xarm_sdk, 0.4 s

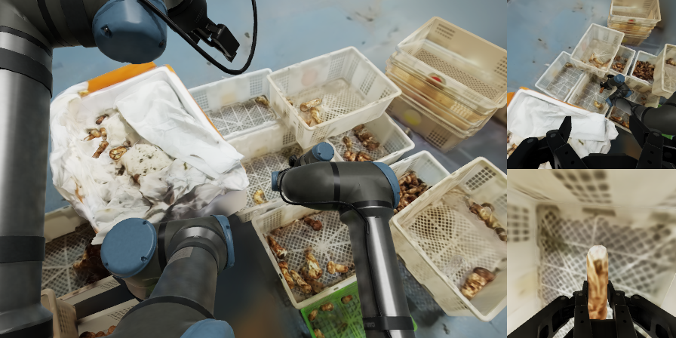R 673 187 60, 7 33 -94, -35 -88 -33, 31. L 378 291 857, 48 0 -88, -2 -100 -1, 88. Camera 0 -84 1250, 42 31 -85, 59 -80 0
right.set_servo_cartesian([673.4, 187.3, 60.3, -160.8, 2.9, -20.7])
right.set_gripper_position(298)
left.set_servo_cartesian([377.6, 290.8, 856.9, -179.6, -28.6, -1.2])
left.set_gripper_position(850)

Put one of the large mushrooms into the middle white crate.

right.set_servo_cartesian([672.6, 189.6, 50.5, -160.9, 3.1, -20.5])
right.set_gripper_position(296)
